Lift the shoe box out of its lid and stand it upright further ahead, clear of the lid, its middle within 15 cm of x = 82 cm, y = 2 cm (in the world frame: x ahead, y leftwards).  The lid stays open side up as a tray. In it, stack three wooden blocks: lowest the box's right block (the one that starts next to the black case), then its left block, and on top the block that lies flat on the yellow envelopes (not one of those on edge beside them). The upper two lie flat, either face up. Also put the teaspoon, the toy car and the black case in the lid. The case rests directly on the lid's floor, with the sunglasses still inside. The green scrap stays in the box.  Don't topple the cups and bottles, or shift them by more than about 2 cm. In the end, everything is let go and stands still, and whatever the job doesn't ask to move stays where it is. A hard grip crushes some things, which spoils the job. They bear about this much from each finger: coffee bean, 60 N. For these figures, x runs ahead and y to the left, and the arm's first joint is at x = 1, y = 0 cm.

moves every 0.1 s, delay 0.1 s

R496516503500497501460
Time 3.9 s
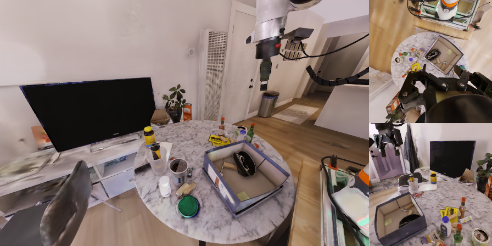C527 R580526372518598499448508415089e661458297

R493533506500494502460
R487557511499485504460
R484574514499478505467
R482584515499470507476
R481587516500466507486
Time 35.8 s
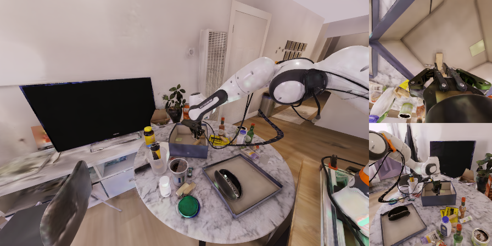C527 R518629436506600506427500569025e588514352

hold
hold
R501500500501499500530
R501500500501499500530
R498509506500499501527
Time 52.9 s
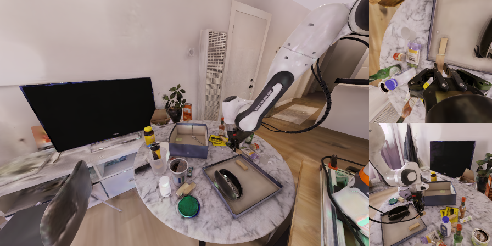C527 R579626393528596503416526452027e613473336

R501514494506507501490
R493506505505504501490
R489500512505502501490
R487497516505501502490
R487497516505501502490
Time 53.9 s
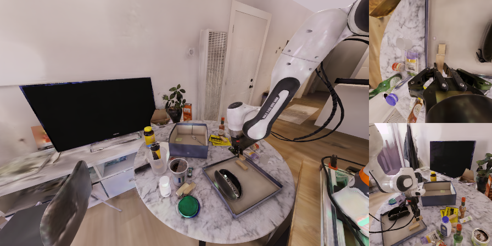C527 R581630389527596506412527460027e612473335

R500502502
R501502500
hold
hold
hold
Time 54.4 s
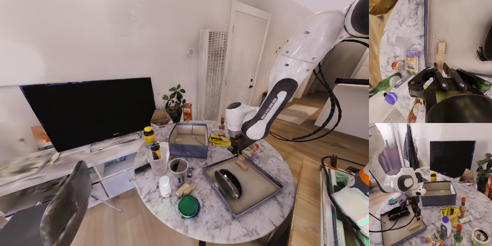C527 R580631390527596506412527460027e611474336

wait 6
R505502490
R509505481
R512512475
R513518471
R510519477
R508519485
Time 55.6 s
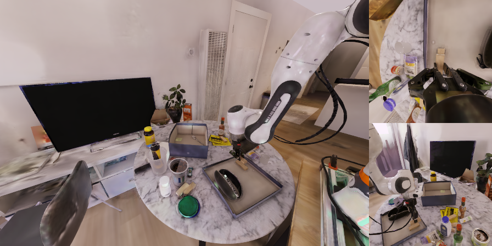C527 R583633384529596506413529460027e610474335

R505516492
R503514497
R502510498
R501507499
R501505499
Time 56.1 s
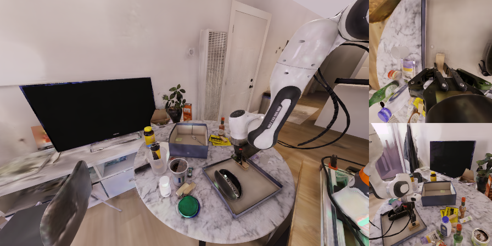C527 R584638381529596506413529460027e608476335

R500504499
R500503500
R500503499
R501503499
R502502498
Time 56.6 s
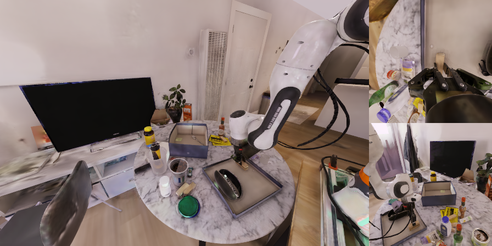C527 R584638381528596506413528460027e607476336

R502501498
hold
hold
hold
hold
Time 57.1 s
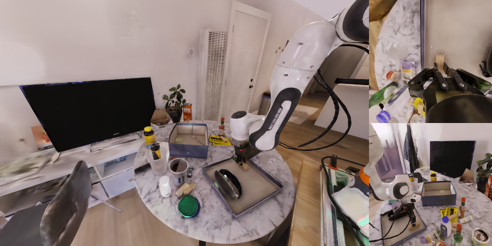C527 R585639381527596506412528460027e607476336

R500499500500500500520
R500499501500500500520
R495484500499500500520
R491469500499500500512
R485448513499500502500
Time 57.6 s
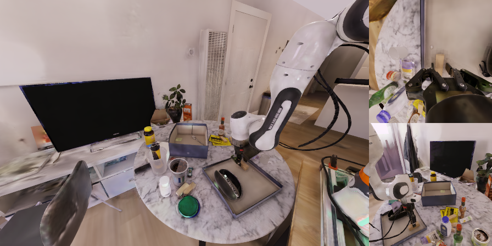C527 R584638381527596506412527460045e608476335

R482432525499501503500
R482428547498501506500
R486432565497502508500
R492448581496502509500
R496464590495502509500
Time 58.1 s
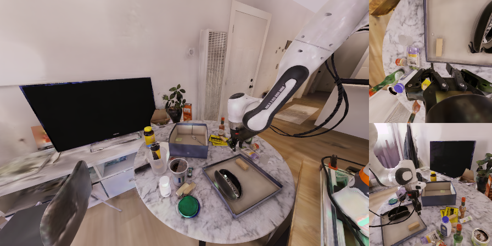C527 R577618395521598507409522464047e618469333

R497483594495501509500
R495497595494501509500
R493515594494500509500
R490529592494500509500
R488544581494499508500
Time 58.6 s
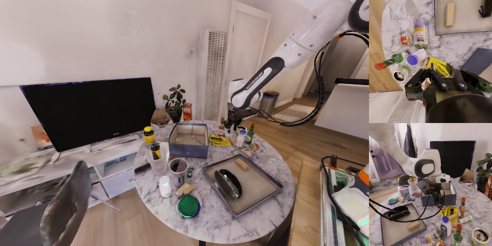C527 R579609429508600505406509469047e620473344

R487554570494499507500
R487556545495498506500
R488555525495498505500
R487538511496497504500
R487521506497497504500
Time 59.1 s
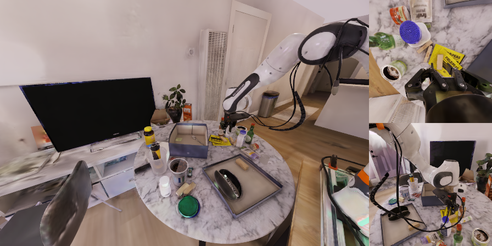C527 R580626448504600502405504470047e615488360

R487507505498498504500
R488500505499498505500
R490499504499498504500
R491501503498498504500
R494501502498498503500
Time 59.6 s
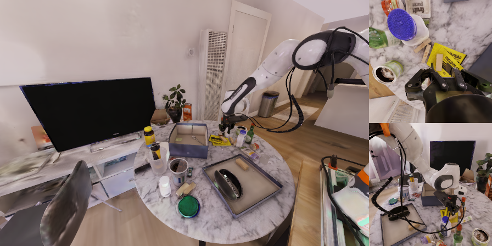C527 R578629449503600501405503469047e614492363

R496502502498499502500
R499503500
R500503499
R500502498
hold
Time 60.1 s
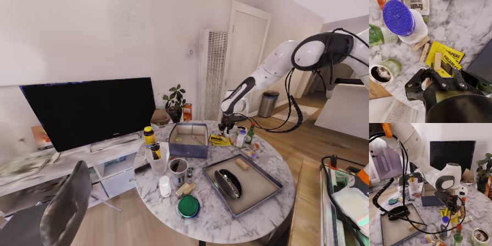C527 R577629450500600500405500468047e615493364

hold
hold
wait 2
R498508503501500500500
R496517506502500500500
R495526508503500501500
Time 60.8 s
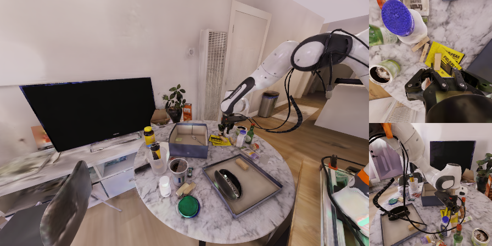C527 R577630450500600499405500468047e614494364

R494533509503501501500
R495532509503501501500
R496528508503500501500
R499521505503500501500
R500516502
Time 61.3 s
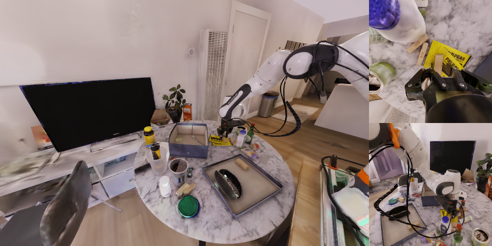C527 R576640450500600500405500468047e612499367

R500509502
R500504502
R499501503
R499500503
R499500503
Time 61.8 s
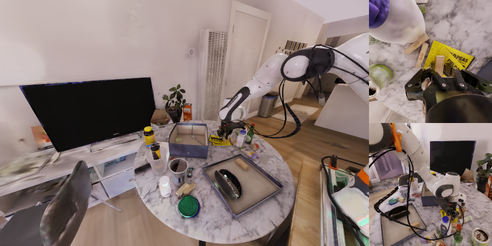C527 R576643450501600500405501469047e612501368

R499500503
hold
hold
R501501498
R502501497
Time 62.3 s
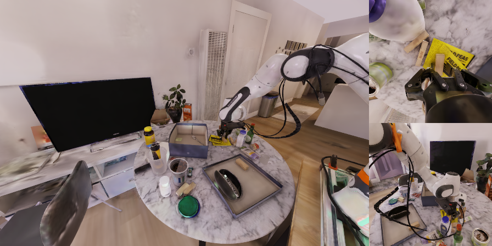C527 R575643451499600502405500469047e612502368

R501501497
R501500498
hold
hold
hold
R500499499500500500460
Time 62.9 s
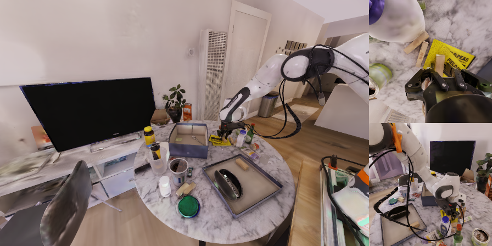C527 R576643451499600502405500468047e612502368

R500499499500500500460
R500499499500500500460
R500498499500500500467
R500498499500500500475
R500499499500500500476
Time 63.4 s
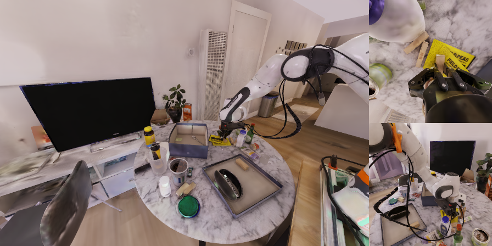C527 R576643451499600502405500468025e612501368

R500484498500500500476
R500470497
R500450482500499500490
R502436466
R504433440498497498490
R507435421498496497490
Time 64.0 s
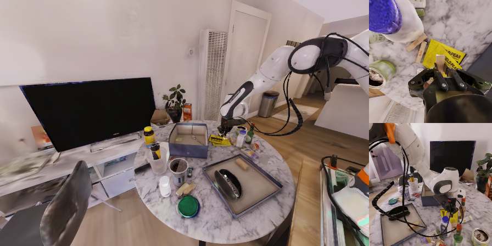C527 R574635450497600504405499468025e613495365

R511449406498495497490
R514461398499496497490
R517478397500497497490
R519491398501498498490
R520504409
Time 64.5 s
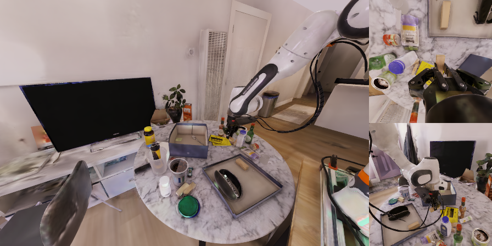C527 R574618416498600501408499460025e620473345

R519514419501500499490
R517520440
R514524457
R508516478
R503508492
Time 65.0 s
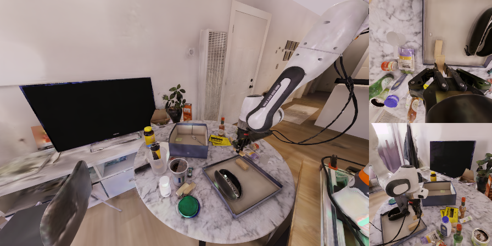C527 R581625389499600501410500457025e623468336

R498503501
R495501505
R494501505
R495501505
R495501505
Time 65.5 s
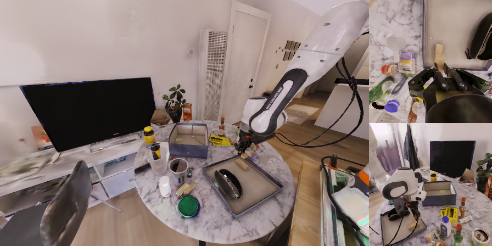C527 R582626387499600502410500457025e623468336

R495501504
R496501504
R497502502
R499503501
R500503500
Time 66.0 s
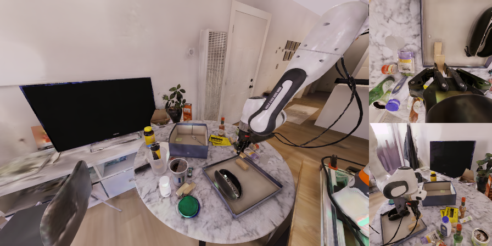C527 R581626388498600502408499460025e622468336

hold
hold
hold
hold
hold
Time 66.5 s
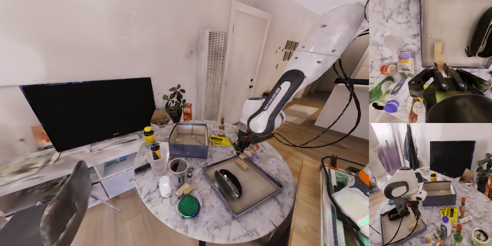C527 R581627388499600502409500460025e622469337

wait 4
R505502491
R509506482
R511514476
R512520473
R509521478
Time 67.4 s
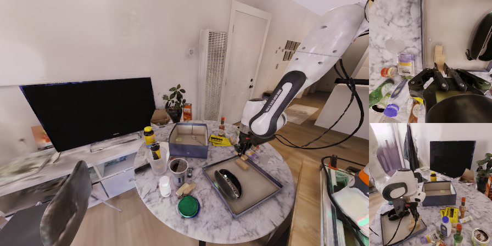C527 R583629385500600501409500459025e621469337

R506521484
R503517492
R502514496
R502509499
R501506500
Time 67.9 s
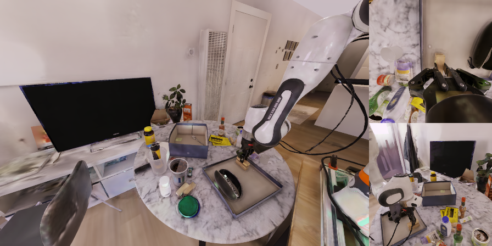C527 R585635380501600501409501458025e618471339

R500503500
R499502500
hold
hold
hold
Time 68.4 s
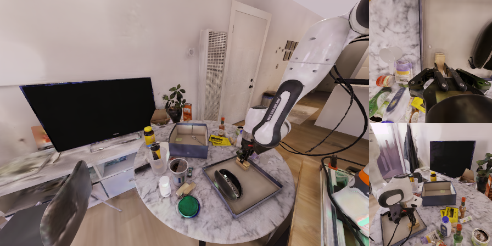C527 R584635380500600501409501459025e618472340

R502502500
R503501500
R503500499
R502499499
hold
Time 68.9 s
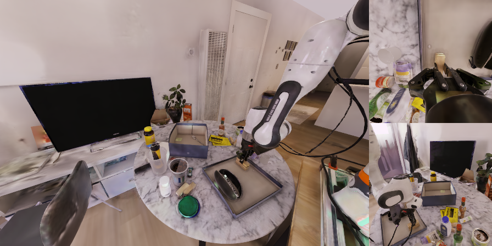C527 R585636381499600502408500460025e617472341

hold
hold
hold
R500498500500499500514
R500499500500499500514
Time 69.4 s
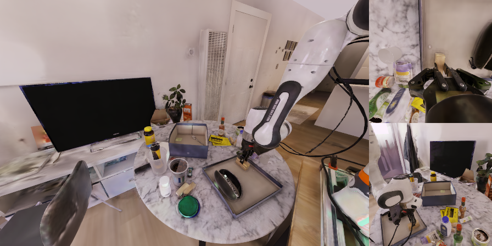C527 R585636380499600502409500459025e618472340

R499483500500499500513
R499468500500500500506
R491449506501499499500
R484435511
R469430521501498499500
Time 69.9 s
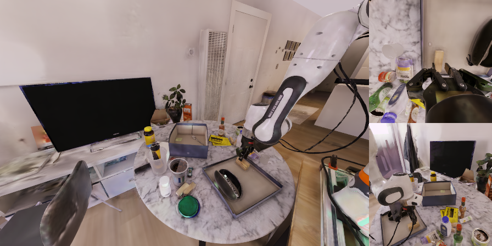C527 R583630383499600503410500457038e620469337

R457431531501498499500
R448442543501498498500
R444454552501498497500
R440470559501498496500
R437481563502498495500
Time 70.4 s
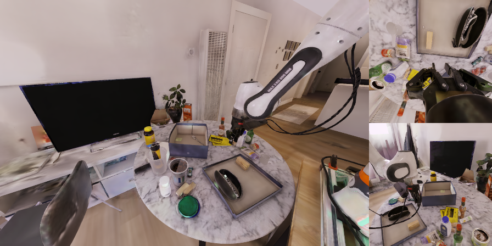C527 R567606394496600505412499453038e628464329

R434495568502497494500
R431505571502496493500
R429514574502495493500
R429520577502495494500
R432528580501495494500
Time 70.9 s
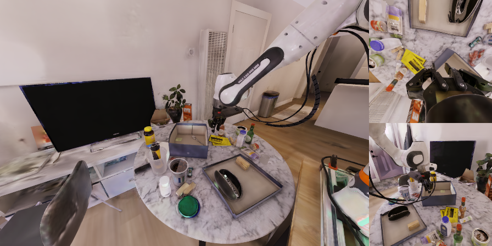C527 R543600415497600508414502449038e615473338

R436534582501495495500
R445546581501496495500
R452556578500497496500
R465565565500498497500
R473570553
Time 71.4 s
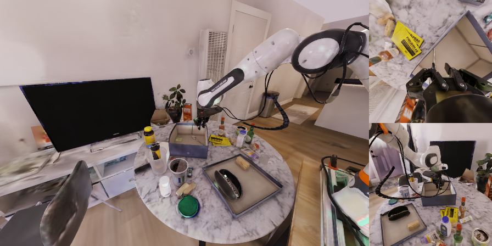C527 R526608438500600509417505445038e600494352

R484564534
R491556519
R493535510
R492517506
R492505505
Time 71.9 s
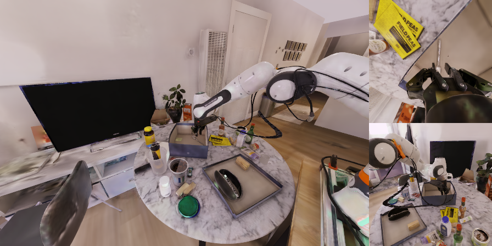C527 R522631450502600509417506444038e595518362

R493500504
R495501503
R498503501
R500505500
R501504500
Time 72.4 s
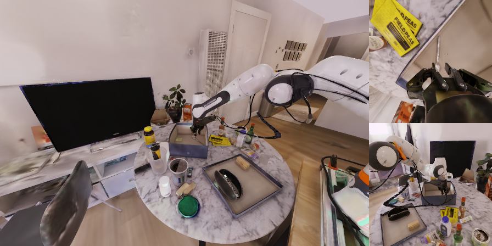C527 R520631451501600510417506444038e594521362

R501502500
hold
R501498500
R501498500
R501498500
